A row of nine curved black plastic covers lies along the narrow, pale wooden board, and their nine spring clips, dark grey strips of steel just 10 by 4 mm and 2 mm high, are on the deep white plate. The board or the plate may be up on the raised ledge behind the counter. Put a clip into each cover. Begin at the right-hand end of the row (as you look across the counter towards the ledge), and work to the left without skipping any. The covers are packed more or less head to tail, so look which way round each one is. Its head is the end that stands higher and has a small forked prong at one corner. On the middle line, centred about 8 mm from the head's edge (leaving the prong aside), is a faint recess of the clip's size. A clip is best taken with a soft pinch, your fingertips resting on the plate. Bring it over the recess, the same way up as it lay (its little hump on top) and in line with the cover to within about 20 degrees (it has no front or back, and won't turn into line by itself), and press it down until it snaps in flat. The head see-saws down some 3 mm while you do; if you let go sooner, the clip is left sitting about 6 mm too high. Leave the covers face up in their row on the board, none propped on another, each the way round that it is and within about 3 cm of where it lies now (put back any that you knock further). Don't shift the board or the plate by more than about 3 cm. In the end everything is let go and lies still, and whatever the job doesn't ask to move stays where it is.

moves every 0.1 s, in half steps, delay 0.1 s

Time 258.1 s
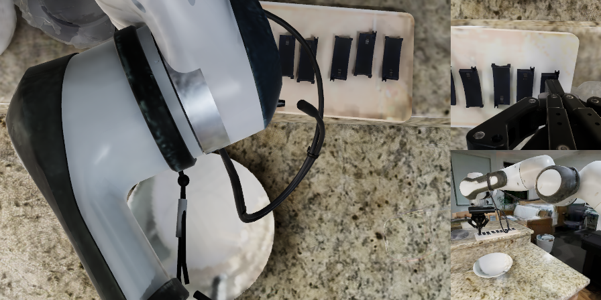C583 R488663296500600507400500502002e534594180

R503494493
R504492495
R502494496
hold
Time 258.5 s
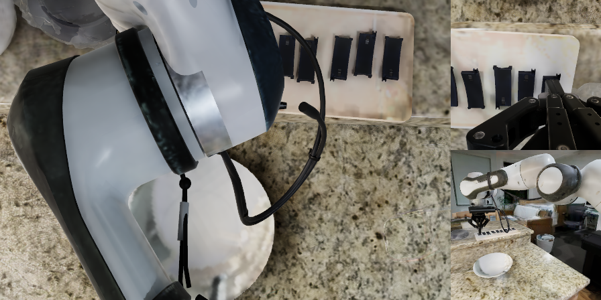C583 R488662295501600507400500502002e534593180

hold
hold
R499504503
hold
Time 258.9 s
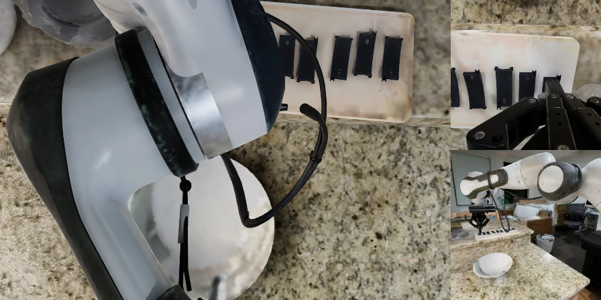C583 R488662295501600507400501501002e534592179

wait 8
R498504504
R496508505
R496510505
R496512505
R496510505
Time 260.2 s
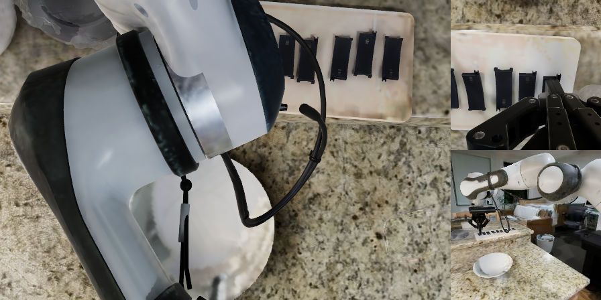C583 R488663295501600506400501501002e534593179

R498508504
R498504504
hold
hold
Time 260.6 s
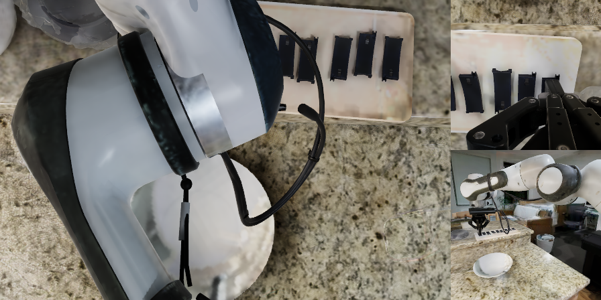C583 R488664295501600506400501501002e534593180

hold
R500504500
R502506499
R502510499
R502512496
R502514496
